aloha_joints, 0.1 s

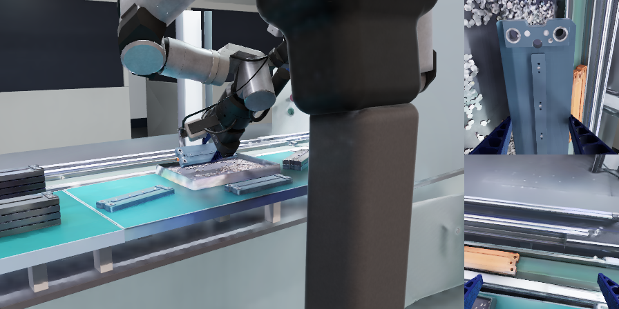R joints -10 -7 -7 -139 -15 86 -93, 436 -221 230, 81 12 -58, 15 -99 0, 103. L joints -55 32 -93 -112 -5 87 -108, 365 39 60, 73 -2 -68, 68 -1 73, 53. Camera -598 707 298, 77 -60 -21, -61 -79 0
[-0.966, 0.557, -1.619, -1.963, -0.082, 1.522, -1.893, 0.51, -0.169, -0.127, -0.119, -2.423, -0.256, 1.505, -1.632, 1.00]

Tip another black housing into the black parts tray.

[-0.946, 0.538, -1.656, -1.938, -0.159, 1.542, -1.921, 0.39, -0.169, -0.127, -0.119, -2.423, -0.256, 1.505, -1.632, 1.00]
